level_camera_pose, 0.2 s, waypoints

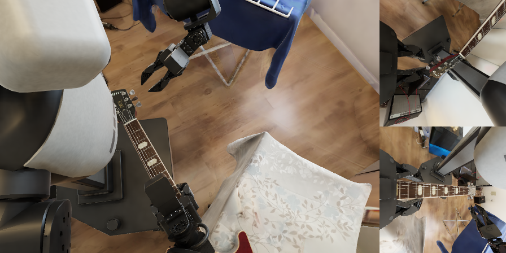R -57 720 43, -25 87 43, 85 -2 52, 51. L -141 773 388, -69 66 -31, -70 -47 55, 24. Camera 749, 0 95 31, 100 0 0
R486680261475587543585498552051 L465693347431566469430453555024

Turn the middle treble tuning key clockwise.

R483681260473586543585500553010 L463694346428563472435451558024
